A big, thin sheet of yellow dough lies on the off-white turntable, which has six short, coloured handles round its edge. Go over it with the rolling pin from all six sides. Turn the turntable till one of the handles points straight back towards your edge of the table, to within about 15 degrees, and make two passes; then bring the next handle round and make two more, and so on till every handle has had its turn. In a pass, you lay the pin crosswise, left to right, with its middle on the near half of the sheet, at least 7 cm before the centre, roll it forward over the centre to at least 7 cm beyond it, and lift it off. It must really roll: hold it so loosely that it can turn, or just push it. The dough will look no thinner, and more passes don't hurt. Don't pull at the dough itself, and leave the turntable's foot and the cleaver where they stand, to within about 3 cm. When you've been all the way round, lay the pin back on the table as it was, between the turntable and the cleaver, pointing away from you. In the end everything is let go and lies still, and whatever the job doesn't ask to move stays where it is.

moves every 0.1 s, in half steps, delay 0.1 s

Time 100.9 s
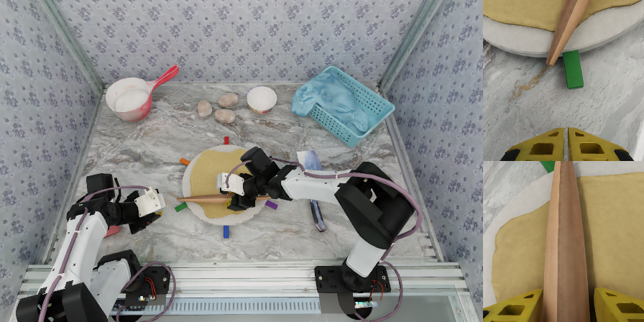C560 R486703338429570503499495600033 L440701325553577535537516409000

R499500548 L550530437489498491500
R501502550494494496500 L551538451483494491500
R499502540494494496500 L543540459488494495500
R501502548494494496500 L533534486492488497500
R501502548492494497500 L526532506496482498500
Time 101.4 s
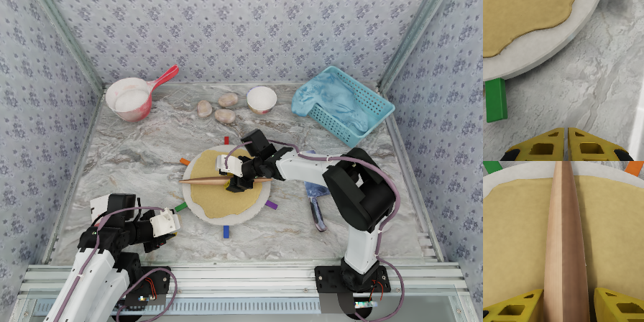C560 R485703353429570506501492600033 L451705313559575531531514406000

R499502540492494497500 L523528511498484500500
R503504544492494497500 L509518513502484500500
R503506546490494497500 L497508520504484500500
R499504546490494497500 L493506515506488500500
R501506542490494497500 L495508508504492500500
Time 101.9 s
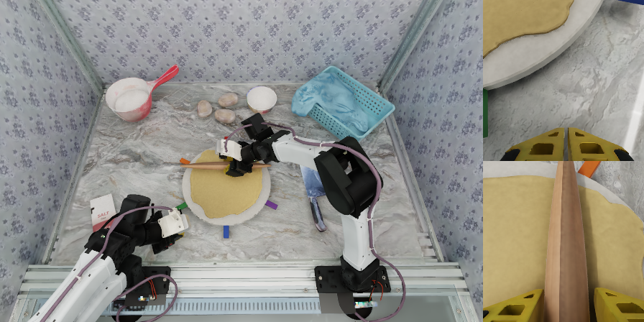C560 R484703367429570506500491600033 L455707314557576531535511407000

R503506522490494497500 L496510504
R502506506488494497500 L496510502
R501506490488494497485 L496508502
R499504488488494497485 L498504502
R501492486488496497491
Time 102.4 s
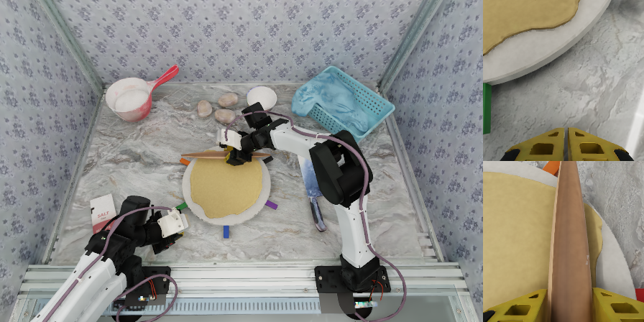C560 R484703375429570506499491600027 L455709314556576533538512408000

R501480484490496499491
R500454470492496499491
R499428458494496500490
R497426458
R498416440500498504490
